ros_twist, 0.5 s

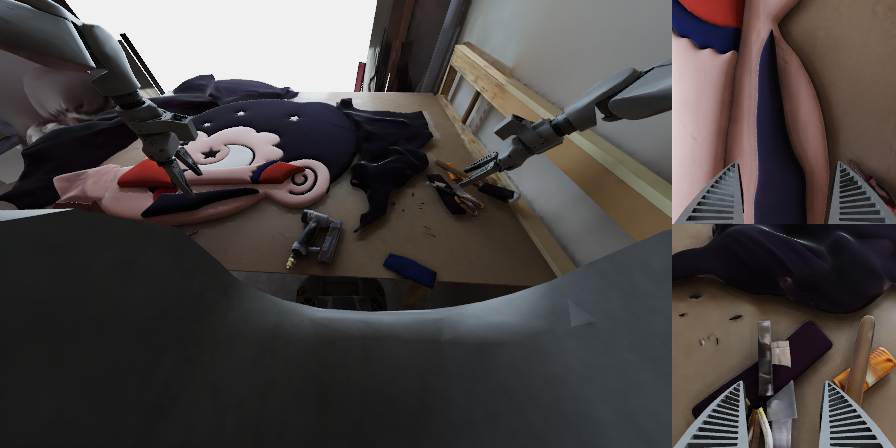R 331 -447 91, 26 40 -88, 85 -52 1, 79. L 266 497 124, 0 0 -100, -98 -18 0, 96. Base. Head 0 54. Camera -227 27 557, 60 0 -80, 0 -100 0

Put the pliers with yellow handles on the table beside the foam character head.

right_twist: {linear: {x: -0.007, y: -0.001, z: -0.005}, angular: {x: 0.00, y: 0.01, z: 0.00}}
right_gripper: {position: 0.080}
left_twist: {linear: {x: 0.000, y: 0.000, z: 0.000}, angular: {x: 0.00, y: 0.00, z: 0.00}}
left_gripper: {position: 0.097}
cmd_vel: {linear: {x: 0.000, y: 0.000}, angular: {z: 0.000}}
head: {pan: 0.00, tilt: 0.00}
